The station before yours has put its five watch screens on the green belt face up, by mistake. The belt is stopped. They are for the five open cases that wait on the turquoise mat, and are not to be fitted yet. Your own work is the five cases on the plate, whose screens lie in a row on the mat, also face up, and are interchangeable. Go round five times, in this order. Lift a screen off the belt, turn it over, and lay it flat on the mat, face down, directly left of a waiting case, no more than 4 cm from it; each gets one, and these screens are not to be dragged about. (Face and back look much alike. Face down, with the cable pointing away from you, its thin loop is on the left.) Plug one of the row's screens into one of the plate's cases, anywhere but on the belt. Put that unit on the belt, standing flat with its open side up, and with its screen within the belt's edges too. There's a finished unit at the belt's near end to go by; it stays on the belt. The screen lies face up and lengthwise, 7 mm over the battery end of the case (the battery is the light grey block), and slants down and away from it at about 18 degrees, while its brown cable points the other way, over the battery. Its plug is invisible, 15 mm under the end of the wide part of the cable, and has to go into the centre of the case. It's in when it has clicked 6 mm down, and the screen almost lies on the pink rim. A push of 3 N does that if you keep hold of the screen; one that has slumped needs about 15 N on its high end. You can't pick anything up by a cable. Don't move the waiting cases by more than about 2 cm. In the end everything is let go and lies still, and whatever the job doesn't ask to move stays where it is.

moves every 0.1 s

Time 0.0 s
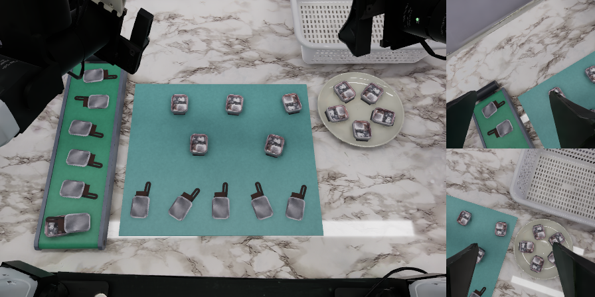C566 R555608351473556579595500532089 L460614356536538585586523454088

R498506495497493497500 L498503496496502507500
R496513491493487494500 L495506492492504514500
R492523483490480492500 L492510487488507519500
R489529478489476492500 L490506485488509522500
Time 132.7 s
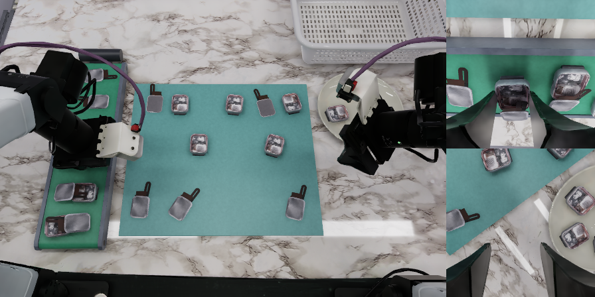C566 R556652318448577535558502582059 L434667316518598503501503400038

L506511496495500496490
L505511495495500497490
L505511494494500497490
L505511494494500497490
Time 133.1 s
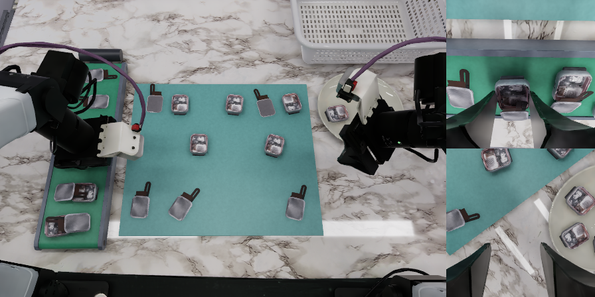C566 R556652318448577535558502582059 L434667316519598502501502400038

L505509494495500497490
L503505495497500497490
L502501497
hold
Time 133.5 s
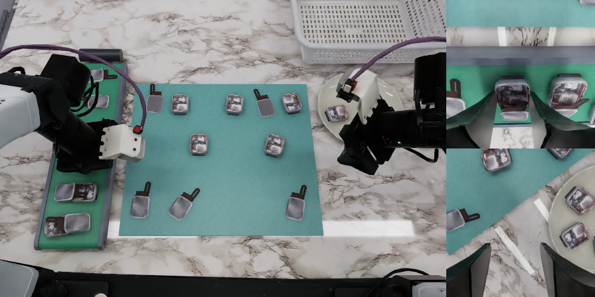C566 R556652318448577535558502582059 L435669315521598498501498400038

hold
hold
hold
L500499501500500501514
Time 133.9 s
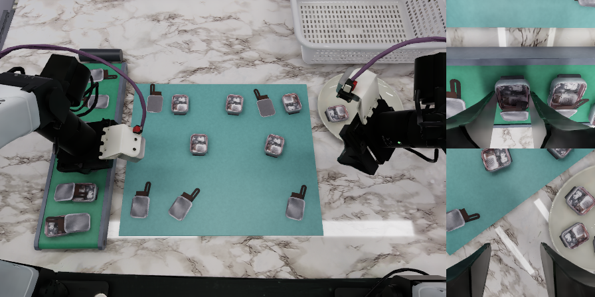C566 R556652318448577535558502582059 L435669315522598498501498400038

L500499501501500501511
L500499501501500501509
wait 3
L499495500
L499490500
L499483501
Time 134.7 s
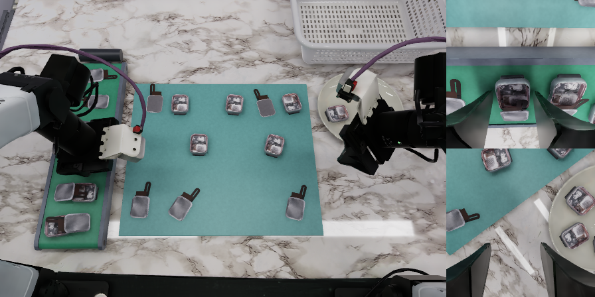C566 R556652318448577535558502582059 L435669314522598498501498400049

L499475502
L495466509501503505500
L492459516502506509500
L485469527502508512500
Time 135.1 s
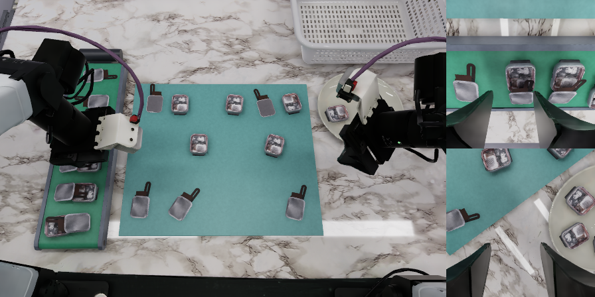C566 R556652318448577535558502582059 L434661318519598501500501400049

L479484532500509513500
L476499533497509513500
L475509531497508513500
L476509529499507512500
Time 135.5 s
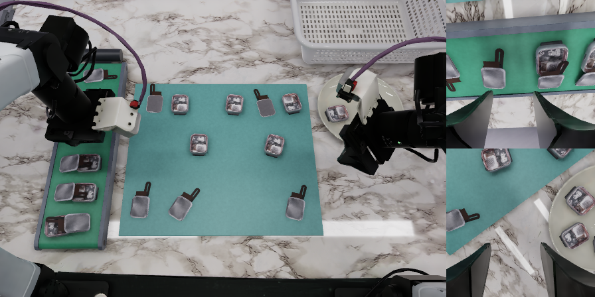C566 R556652318448577535558502582059 L430661327509600498492499400049

L479507526500507511500
L482506525501506509500
L485504523502505508500
L488504517502503506500
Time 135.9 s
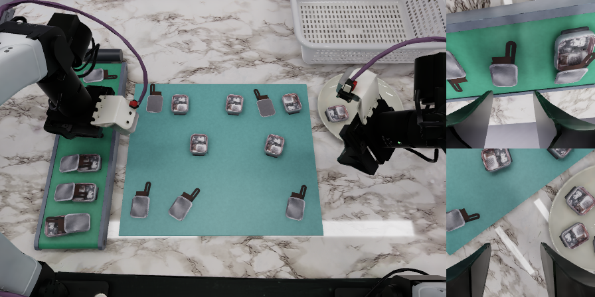C566 R556652318448577535558502582059 L426664332502600497487497401049

L491505513502502504500
L493506511502501503500
L494507510502501503500
L494510508
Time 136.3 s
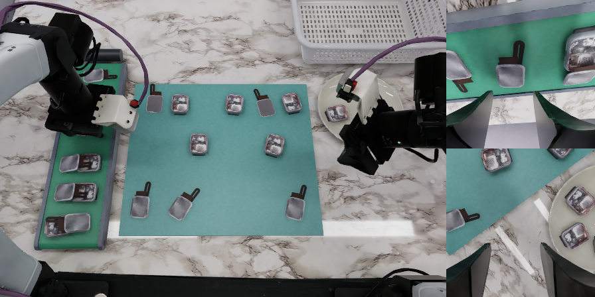C566 R556652318448577535558502582059 L426665334501600499486499401049

L494512505
L494511503
L494510500
L494507500
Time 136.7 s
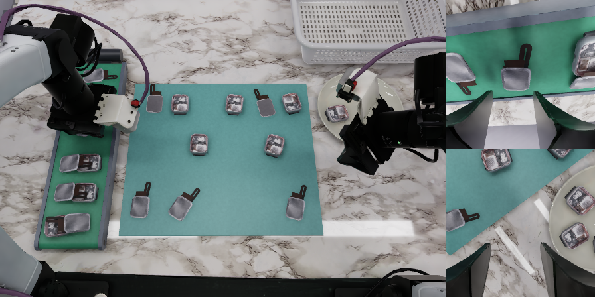C566 R556652318448577535558502582059 L426667336501600501485501401049

L494506499498500502500
L494506498498500502500
L494506498498500502500
L494505498498500502500
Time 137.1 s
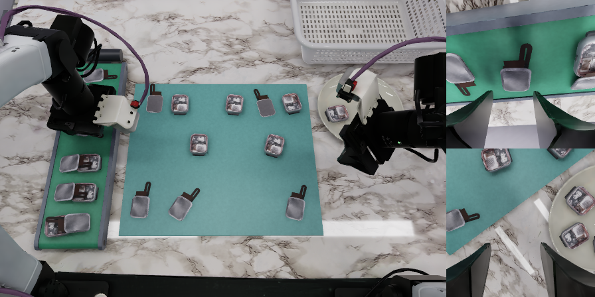C566 R556652318448577535558502582059 L425668336501600500485500401049

L496503499
L498501499
hold
hold
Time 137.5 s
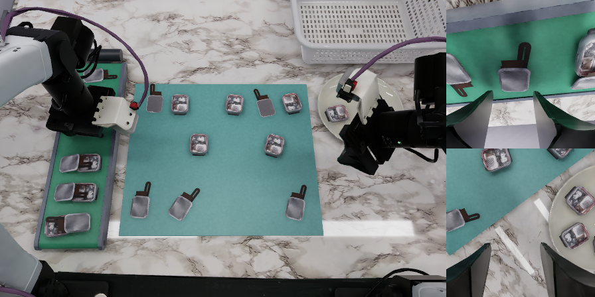C566 R556652318448577535558502582059 L424668335499600499485499401049

hold
L501502500
L501505500
L501508500
L501510500
L501509501
L501506502
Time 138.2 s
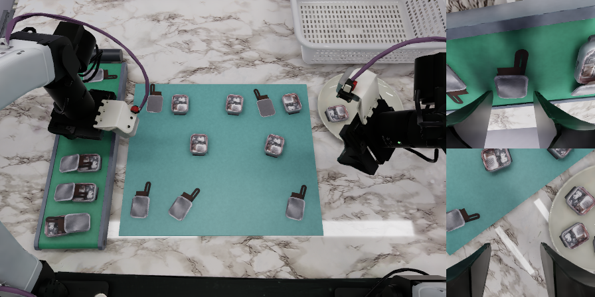C566 R556652318448577535558502582059 L424671335499600498485498401049

L501502503
L501501502
L501501502
L501501502
L501501502
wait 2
L501501501500500500477
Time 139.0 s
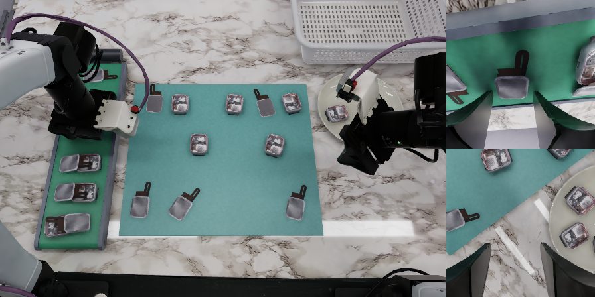C566 R556652318448577535558502582059 L424671335499600499485499401045

L501501500500500500477
L501501499500500500483
L501501498499500500492
L501501498499500500492
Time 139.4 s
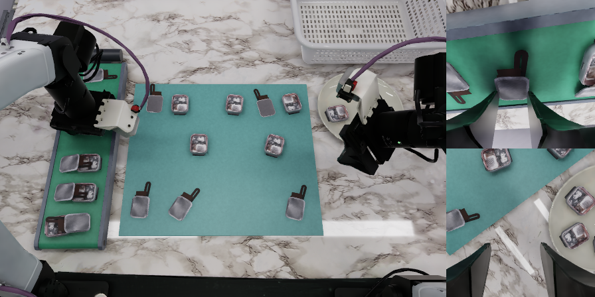C566 R556652318448577535558502582059 L424671336499600499485499401034

L500501498499500500492
R496499500501497504500 L500492498
R493498499502494508500 L500482499
R489497499502491511500 L501474499500499492490
R485497498503488514500 L502465499500498483490
R480497497503487515500 L511456501502497476490
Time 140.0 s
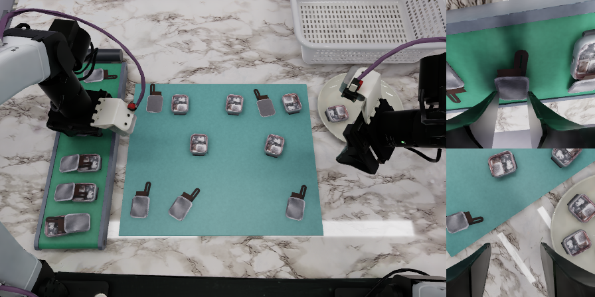C566 R555651318440573534553505584059 L424669334505600496487496401034

R478495497504486516500 L519449500504498471490
R475494496504486517500 L536451495505499469490
R473494495504486517500 L546455490505500467490
R469493494504487517500 L552463487504499466490
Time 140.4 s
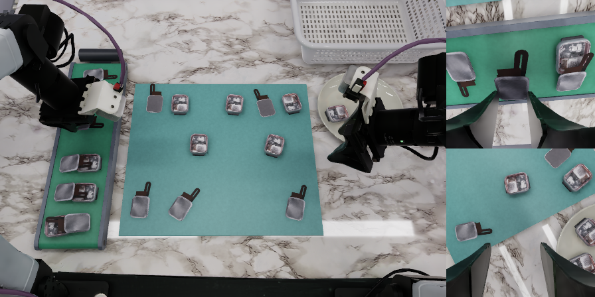C566 R549650319428563529544508590059 L430660333530595497490500401034

R466493493504487517500 L554469486503498466490
R463493492504487518500 L555474484502498466490
R459492492504486518500 L556476483501497466490
R459491492503487518500 L556475486502496465490
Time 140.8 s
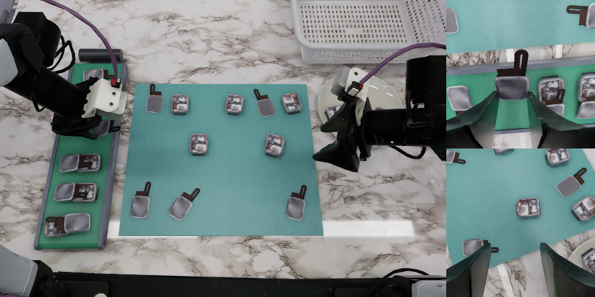C566 R541648318418551525533508594059 L442658327554584496493500400034

R459490492503488519500 L558473488503497464490
R460490492502489519500 L559471489503497464490
R461490492502489519500 L559470491504497464490
R461488493502489519500 L559469492504497464490
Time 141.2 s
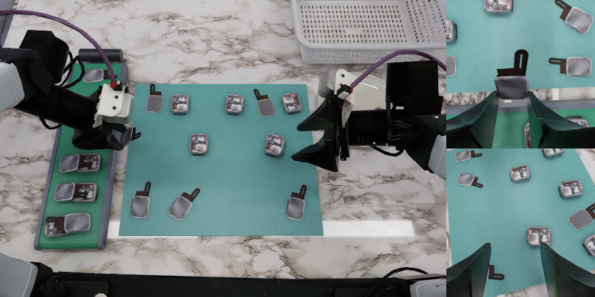C566 R530646318409537518523508597059 L455656321575567497497499400034

R462487493503489519500 L558467492504498463490
R462487493504489518500 L558466493503498463490
R462486493504489518500 L557464495504499462490
R463485494505489518500 L556463497504499462490
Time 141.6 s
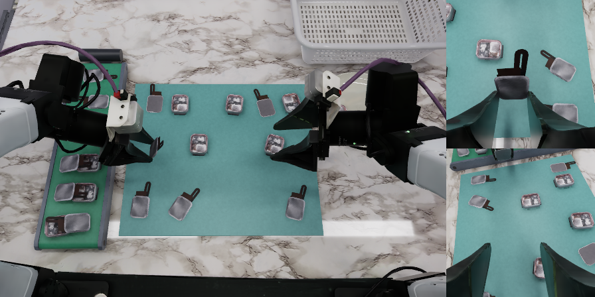C566 R520645317403523511514508599059 L469656316590544499501496400034

R463484494505489518500 L556461499505500462490
R466484494505490518500 L554459504506501462490
R469484494506491517500 L552457505508502463490
R476484494506493514500 L548460501507503466490
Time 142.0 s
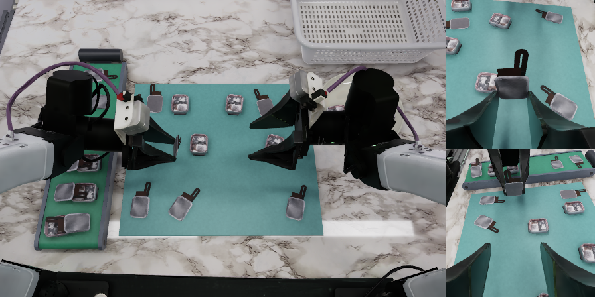C566 R510644317400508504505507600059 L479654317597524504505494400034

R479483494506495510500 L546465497506504472490
R481484494505497507500 L543465493506505476490
R481488493503498504500 L540463492508505480490
R483494496 L533464495509504484490
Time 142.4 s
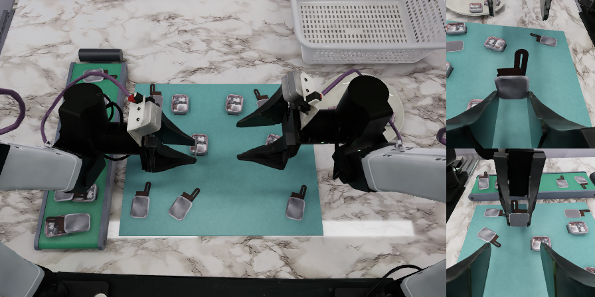C566 R505640315400501499499502600059 L489653315600510500501491400034

R487497499 L522467499509501489490
R489498502 L513471505508499492490
R488498504 L511478505507498495490
R487497504 L513482504505499496490
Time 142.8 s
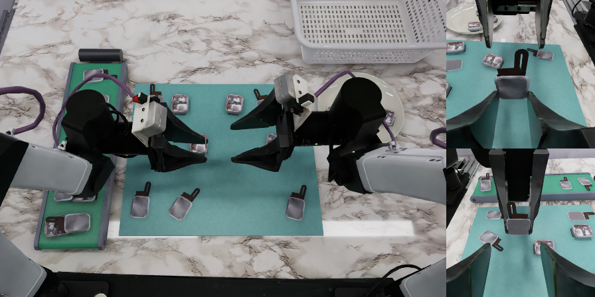C566 R503640315400501498498503600059 L493649314600504500500494400034

R486497504 L514485504505500497490
R488497503 L511485505505499497490
R491498504 L509486507505499497490
R494498504 L507485507505499497490
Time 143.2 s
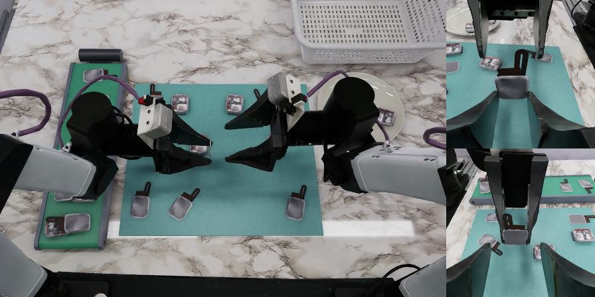C566 R501640315400501498498503600059 L494649313600504500500494400034

R495498504 L506485507505499497490
R495497503 L506484507506500497490
R495497503 L506484506506500497490
R496498502 L505484506506500497490
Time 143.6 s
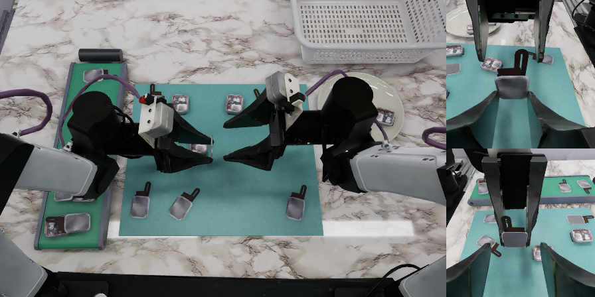C566 R500640315400501499499503600059 L495648314600503500500495400034

R498499502 L504487505505500498490
L502491503503500498490
L501494502
L500496500
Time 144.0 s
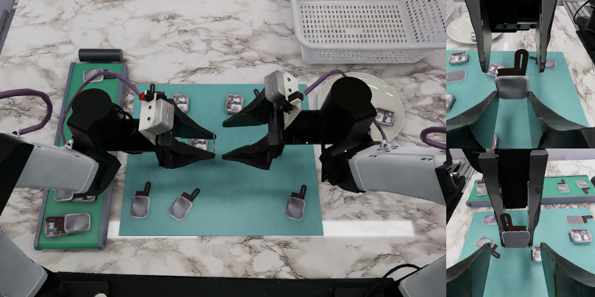C566 R499640316400501500500503600059 L496646315600501500500498400034

L500497500
hold
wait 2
R497500499
R493500499
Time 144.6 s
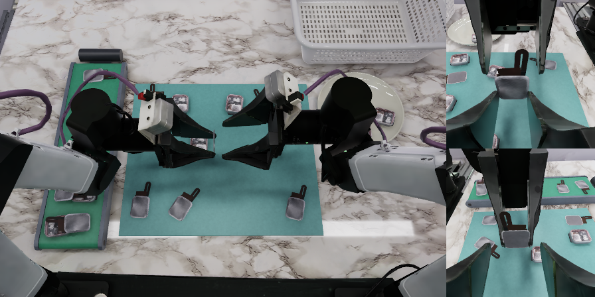C566 R499640316400501500500503600059 L496645315600501500500499400034

R491499500
R492500500
R493500501
R493501501
